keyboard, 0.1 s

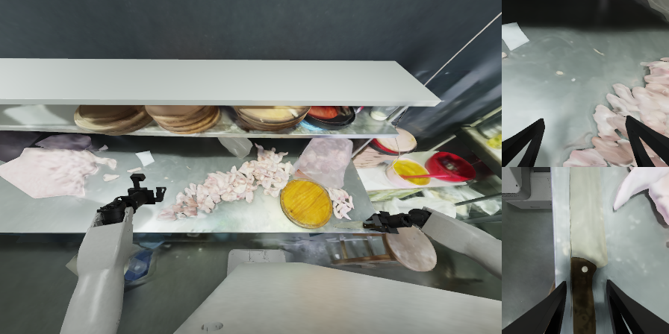R 646 799 126, -35 94 1, 1 0 100, 43. L -460 639 261, -1 71 71, 100 1 0, 89. Base. Head 0 58. Camera 821, 1 85 52, 100 -1 0

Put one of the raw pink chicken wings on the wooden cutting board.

R> d5 r12 s1
